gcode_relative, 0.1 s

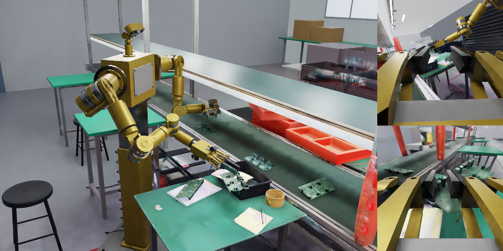R 656 -354 135, 92 -28 -26, -29 -96 -1, 20. L 389 178 191, 26 -97 5, -95 -26 -18, 39. Camera 940 -1737 853, -32 88 -34, 94 34 0

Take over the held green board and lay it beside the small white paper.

T1 G91 G1 X1.5 Y-30.8 Z7.1 A0.2 B-1.8 C-3.5 S0.0
T2 G91 G1 X0.0 Y0.0 Z0.0 A0.0 B0.0 C0.0 S39.7
